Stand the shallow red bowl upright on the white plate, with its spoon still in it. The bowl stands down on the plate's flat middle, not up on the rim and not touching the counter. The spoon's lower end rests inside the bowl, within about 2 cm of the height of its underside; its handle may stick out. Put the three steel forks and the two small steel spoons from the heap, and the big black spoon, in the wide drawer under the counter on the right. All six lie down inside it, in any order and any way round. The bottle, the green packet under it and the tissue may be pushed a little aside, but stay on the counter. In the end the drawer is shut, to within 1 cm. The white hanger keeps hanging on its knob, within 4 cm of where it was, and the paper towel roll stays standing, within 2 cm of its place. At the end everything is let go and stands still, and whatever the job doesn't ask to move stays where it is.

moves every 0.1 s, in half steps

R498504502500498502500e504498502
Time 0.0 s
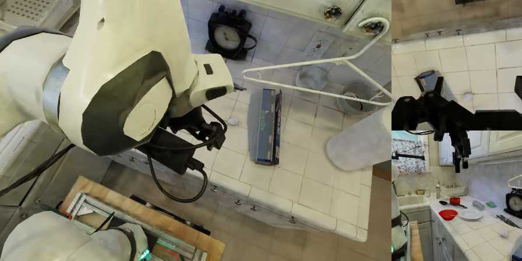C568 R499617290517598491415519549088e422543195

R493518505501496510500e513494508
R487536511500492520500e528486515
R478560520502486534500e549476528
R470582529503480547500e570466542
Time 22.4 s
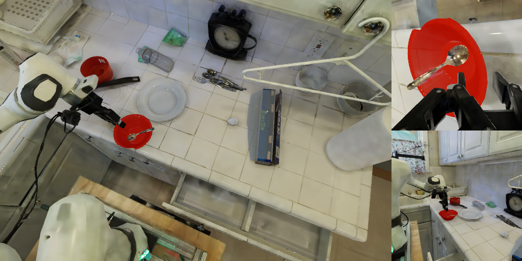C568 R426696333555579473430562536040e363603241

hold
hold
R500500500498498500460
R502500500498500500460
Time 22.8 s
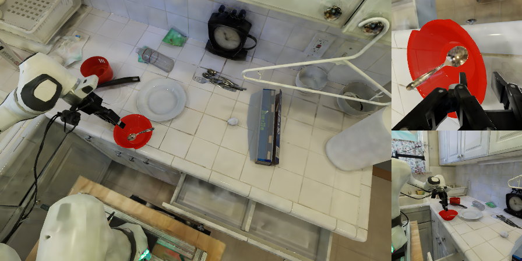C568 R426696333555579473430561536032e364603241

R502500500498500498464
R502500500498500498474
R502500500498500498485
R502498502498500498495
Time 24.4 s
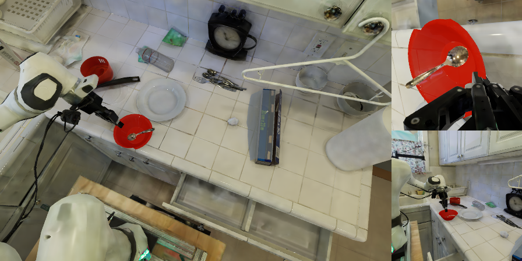C568 R426696333556578472430562535003e364603242

R507424511
R525412543502492500497
R542418569502484502497
R558452593500478504497
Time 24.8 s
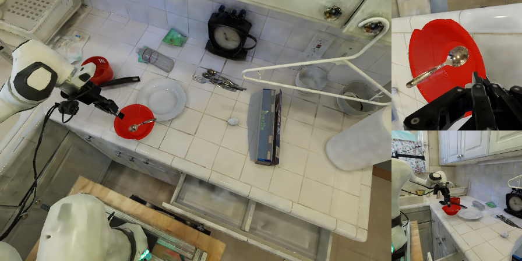C568 R430685340558577475430563532003e364602245

R572480613499472506497
R578498624500470504497
R580504628498468504497
R568514612498474502497
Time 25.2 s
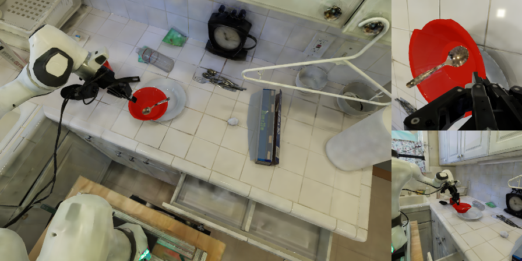C568 R442684357559579482425562523003e368602257

R555520601500478500497
R537524577500484498497
R525526561500488498497
R513520542502490498497
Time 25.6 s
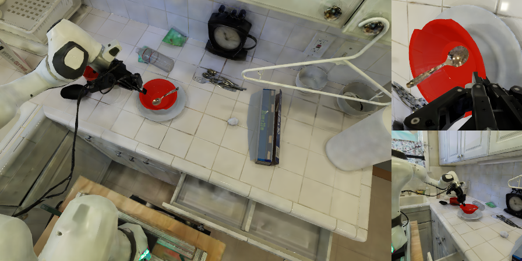C568 R449688367560579485423562518003e372605267

R506514533502492498497
R501506522502494500497e507494509
R500502516504494500497e504488504
R499498512
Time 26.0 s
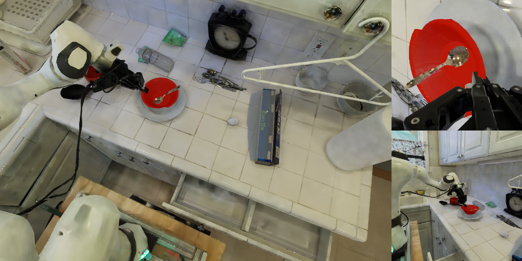C568 R450690369561578485424563516003e373606269

R499496510
R497494508
R497494508
R498496504
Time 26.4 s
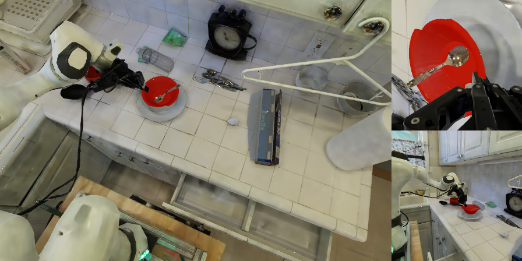C568 R450689371562577487424563516003e373606269

R496498500
R496498496
R499498494
R499500494
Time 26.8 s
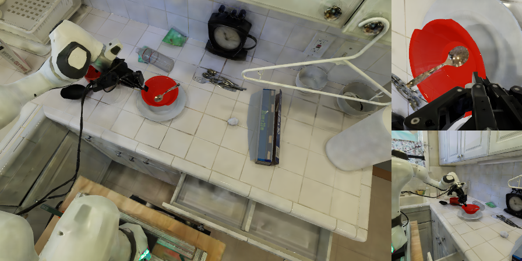C568 R449689371561578488423562516003e373605269

hold
hold
hold
hold
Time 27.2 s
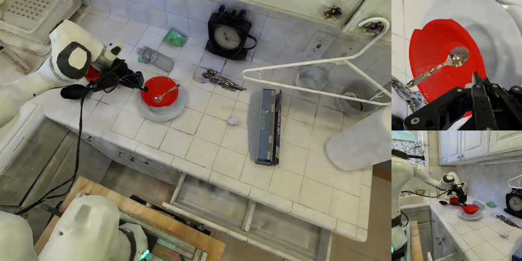C568 R449689370560579488423561516003e373604269

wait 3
R502508498
R502516496
R504522496
R504522496
R504522498
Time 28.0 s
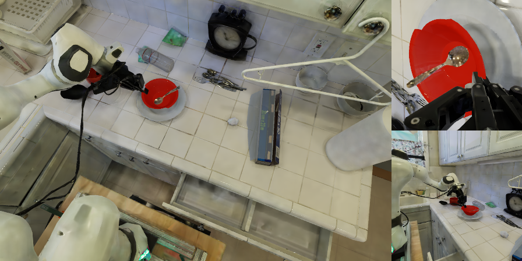C568 R449692369560579487423561515003e373604269

R504522500
R506522503e503508508
R506522503e505508509
R506516505
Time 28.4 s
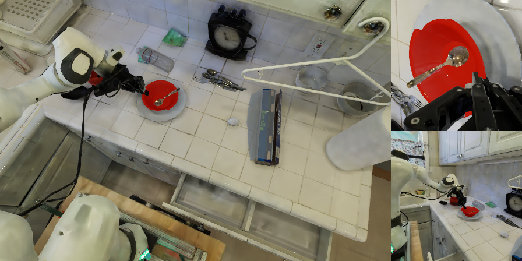C568 R449695369560579488423562515003e373605269

R506510503
R504506502
R504506502
R504506502
R504506502
R504506502
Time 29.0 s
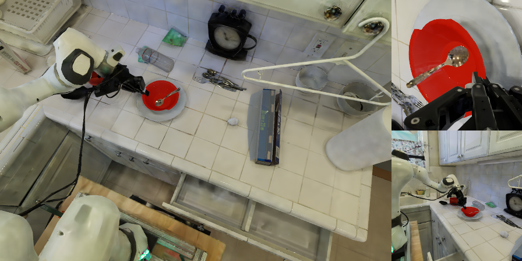C568 R449695369561579488423562515003e373605269

R504506502
R502506502
R500506502
R500504502
R498504502
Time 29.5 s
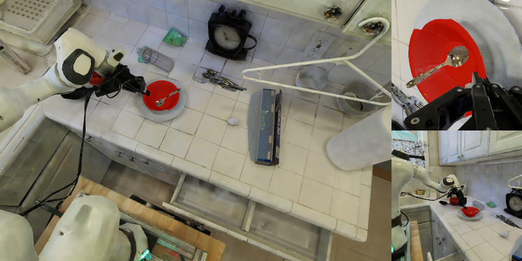C568 R450695369561578488423562516003e373605270

R498504502498500500527
R498504502498500500527
R500502502500500500525
R502494504500500500515
